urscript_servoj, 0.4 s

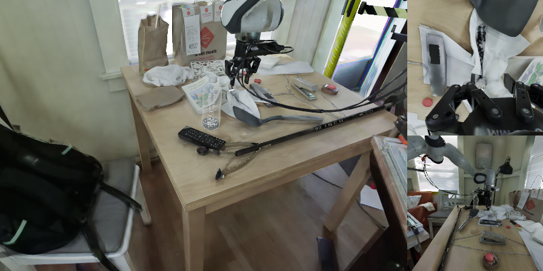R joints -10 54 -36 -88 41 131 -8, 553 -440 92, 4 1 -100, 79 61 4, 60. Camera 476 466 557, 18 -75 -63, -97 -25 2
servoj([-0.1778, 0.9460, -0.6255, -1.5291, 0.7204, 2.2790, -0.1415])
rq_move(82)

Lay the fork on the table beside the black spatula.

servoj([-0.1969, 0.9892, -0.6296, -1.4687, 0.6850, 2.2395, -0.1053])
rq_move(83)
